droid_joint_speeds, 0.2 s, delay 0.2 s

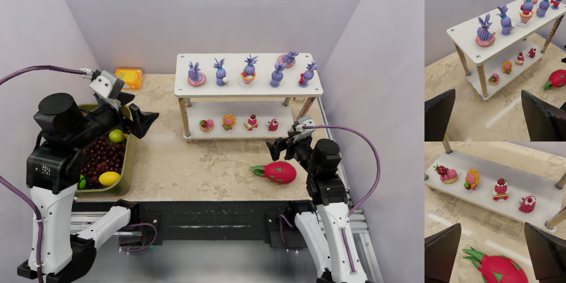R joints 3 27 37 -24 -21 -5, 234 -232 256, 88 41 -24, 42 -91 0, 85. L joints -14 52 93 -49 24 4, 209 184 471, 78 -61 -15, -62 -79 0, 86. Camera -167 9 954, 49 -1 -87, -1 -100 1

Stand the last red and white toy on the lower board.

[0.00, 0.00, 0.01, 0.00, 0.00, 0.00, 0.00, 0.00, 0.00, 0.00, 0.00, 0.00, 0.00, 0.00]
